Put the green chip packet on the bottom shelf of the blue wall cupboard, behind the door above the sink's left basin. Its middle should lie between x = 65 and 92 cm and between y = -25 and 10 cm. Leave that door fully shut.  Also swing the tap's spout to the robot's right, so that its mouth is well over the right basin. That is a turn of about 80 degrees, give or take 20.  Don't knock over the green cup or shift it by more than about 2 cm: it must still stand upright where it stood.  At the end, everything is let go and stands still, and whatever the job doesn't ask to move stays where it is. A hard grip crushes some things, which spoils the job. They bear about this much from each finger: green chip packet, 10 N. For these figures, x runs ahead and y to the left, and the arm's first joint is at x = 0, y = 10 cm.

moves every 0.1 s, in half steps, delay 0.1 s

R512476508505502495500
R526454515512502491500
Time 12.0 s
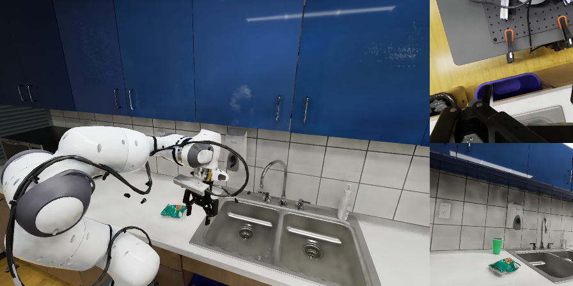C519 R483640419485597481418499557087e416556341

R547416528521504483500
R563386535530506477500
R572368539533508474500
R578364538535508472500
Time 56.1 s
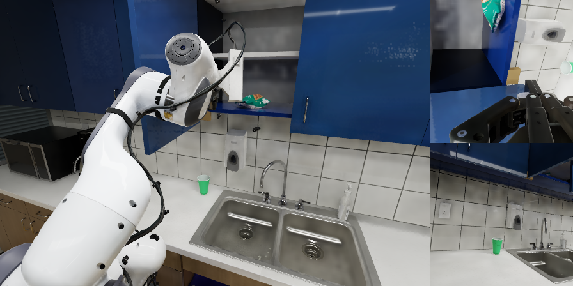C519 R499523438518535592499593464000e440584306

R446508444507530505500
R446510443507532503500
R444510441507534505500
R436510435507536505500
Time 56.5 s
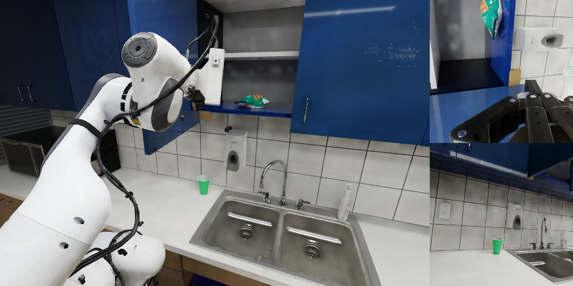C519 R490521429531532589491595469000e426590302

R447514446505532503500
R446516443505534503500
R444518441505536505500
R436516437505538505500
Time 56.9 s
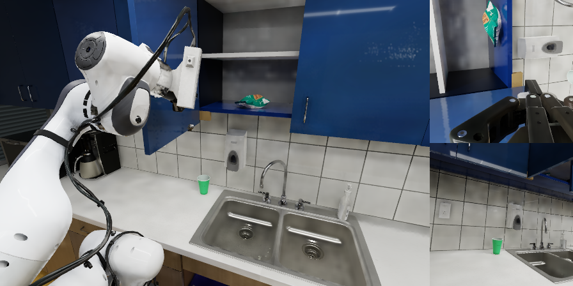C519 R482520421541530586486595473000e415595301

R447516446505532503500
R445516447505534503500
R443516447505536505500
R434514443505540505500
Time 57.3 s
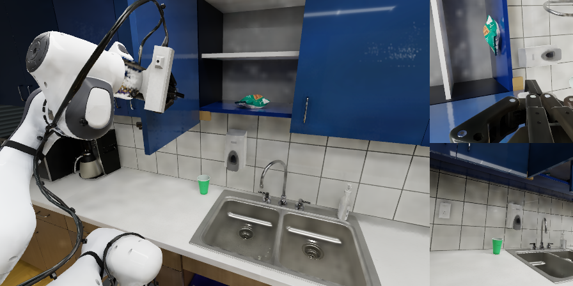C519 R473520412551529581481596478000e404601302

R447514455505534505500
R443512456505536505500
R437508457505536505500
R426506455506538507500
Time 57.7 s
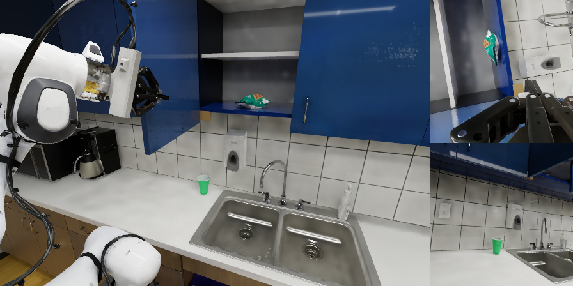C519 R464520405562528574477596483000e394607304

R440504462505534505500
R435502474506534507500
R427502484506534509500e441508540
R414502491507534511500e442502544
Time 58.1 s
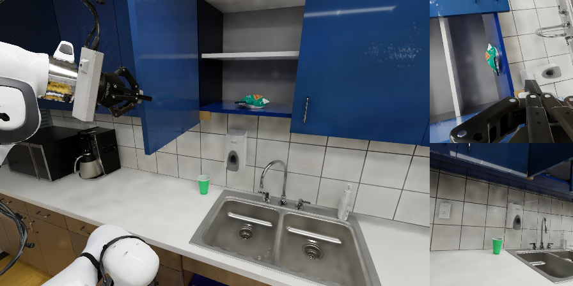C519 R452520399572528564472596490000e385610309

R431500495504528509500
R435500513504530509500
R437498531505534513500
R429498549505536515500
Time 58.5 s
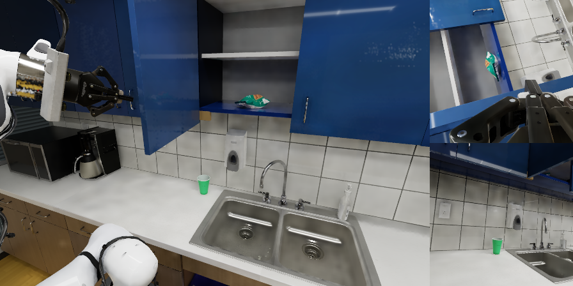C519 R442520398577529557468595495000e379611313

R447494547503530514500e456456559
R466490565503530514500e463440564
R482490584505528515500
R490488601506528517500
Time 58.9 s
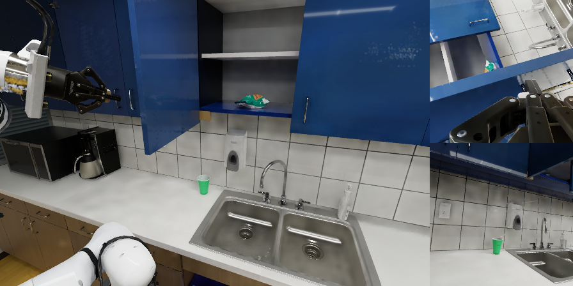C519 R433520404582532547463593501000e373607320

R497490585505524515500
R508490588503524514500
R516490591505524513500
R519492594505524513500
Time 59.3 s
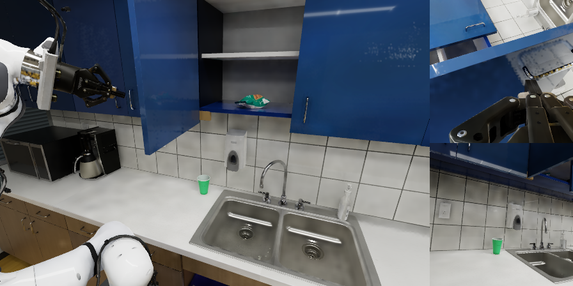C519 R432519415584536540459591507000e370599328

R519494584505522513500e490438572
R528494570505518511500e495446561
R533494556504514509500
R535496545504512507500
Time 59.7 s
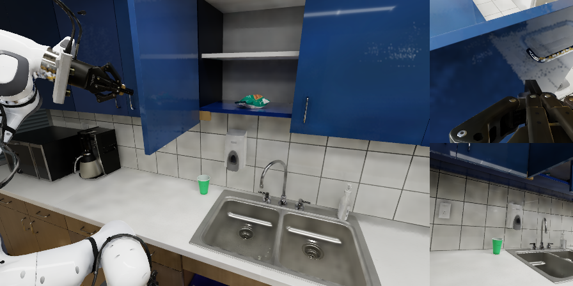C519 R435518426586539533455588512000e368592337

R534496540503512505500
R529496537503510503500
R526494533505510503500
R524494534504510501500
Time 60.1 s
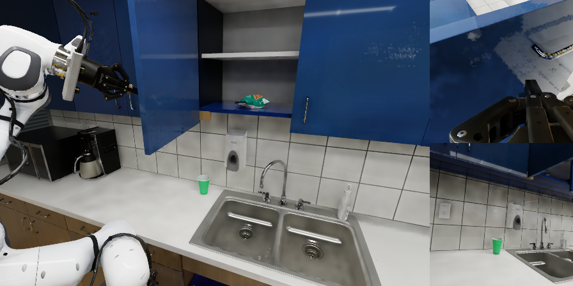C519 R439519428585542532452587513000e369589339

R524494534504510501500
R524494534504510499500
R524492534504510499500
R519492529504508499500
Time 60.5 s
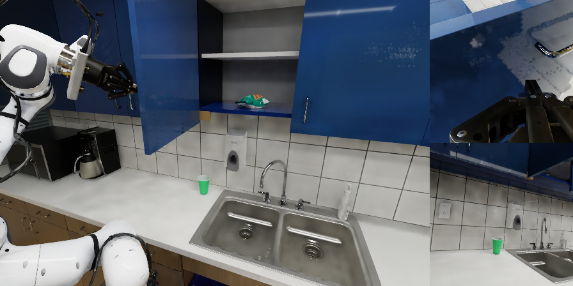C519 R441519430585543530451586515000e369587341

R514492526504508499500
R512494524503506497500
R509494523503506497500
R509494523503506497500
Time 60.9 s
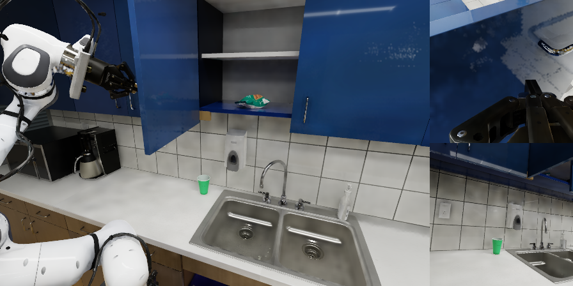C519 R442518431585543530451586515000e369586342

R509496523503506497500
R510496518
R509496512
R505498505
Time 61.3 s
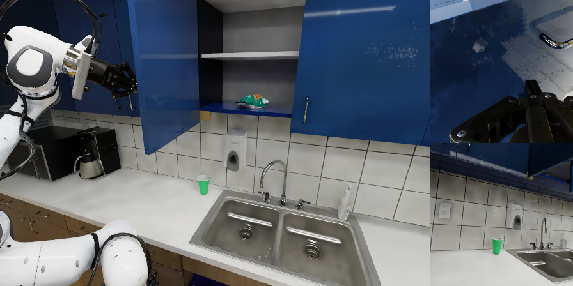C519 R443518433586542528452586517000e368586344

hold
hold
R496500499
hold
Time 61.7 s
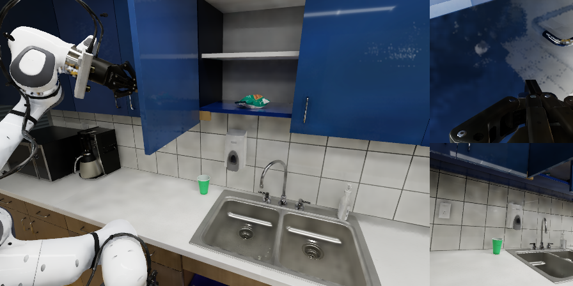C519 R443517434587541528453586518000e368586345

hold
hold
hold
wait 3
R502504498
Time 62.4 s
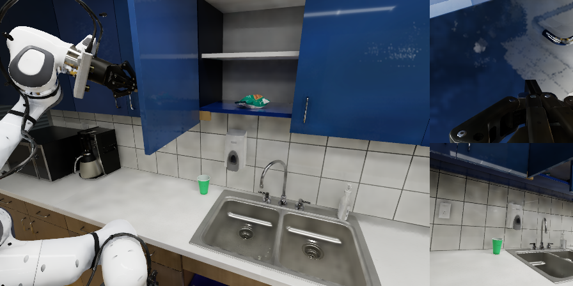C519 R443517434587541528453586518000e368586345

R503504497
R503504497
R503504497
R503504497
R502502498
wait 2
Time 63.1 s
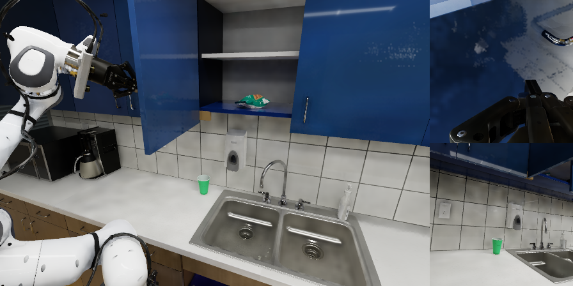C519 R443518434586542528453586518000e368586344

hold
R511500493
R520502489498500502500
R530502487
R534500486
R542498486500498502500
R548494487502498500500
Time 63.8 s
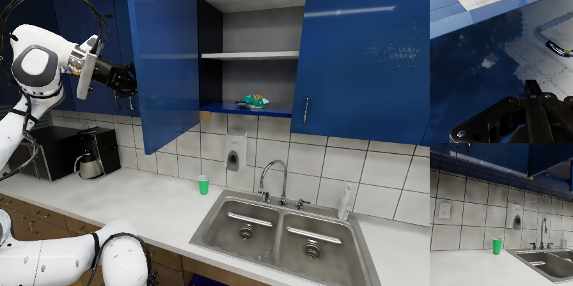C519 R447519431585544528450584519000e369585344

R565492487506498501500
R578492484506498501500
R593492485509498502500
R601492485509498502500
